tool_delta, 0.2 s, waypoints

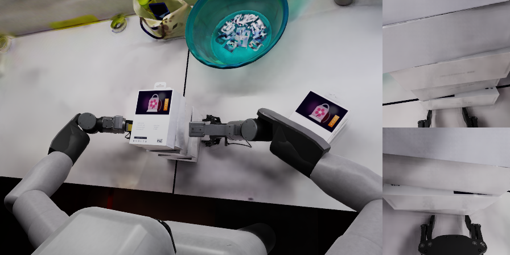R -302 876 248, -77 60 22, 14 -18 97, 64. L -464 875 272, 83 55 -2, -14 16 -98, 66. Camera 896, -36 89 27, 93 38 0

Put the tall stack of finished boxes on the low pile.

R507503503500501500499 L506497504499501499499
